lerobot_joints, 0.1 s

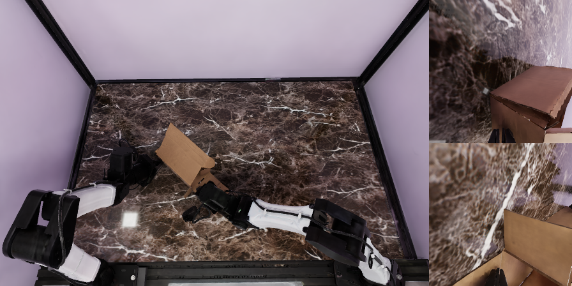R joints 70 133 84 6 14 -78, 273 114 14, 50 55 -67, 46 49 74, 2. L joints -11 102 36 20 23 -67, 366 258 26, 55 -51 -66, 48 -46 75, 1. Camera 40 58 908, 42 0 -91, -1 -100 -1
{"right_j1.pos": 69.9, "right_j2.pos": 133.5, "right_j3.pos": 84.1, "right_j4.pos": 6.1, "right_j5.pos": 13.6, "right_j6.pos": -77.7, "right_grip.pos": 2, "left_j1.pos": -11.4, "left_j2.pos": 101.8, "left_j3.pos": 35.7, "left_j4.pos": 20.3, "left_j5.pos": 22.7, "left_j6.pos": -67.1, "left_grip.pos": 2}

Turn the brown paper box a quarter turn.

{"right_j1.pos": 70.4, "right_j2.pos": 133.7, "right_j3.pos": 84.9, "right_j4.pos": 2.8, "right_j5.pos": 14.4, "right_j6.pos": -76.1, "right_grip.pos": 3, "left_j1.pos": -11.7, "left_j2.pos": 102.7, "left_j3.pos": 37.0, "left_j4.pos": 19.6, "left_j5.pos": 24.5, "left_j6.pos": -67.0, "left_grip.pos": 1}
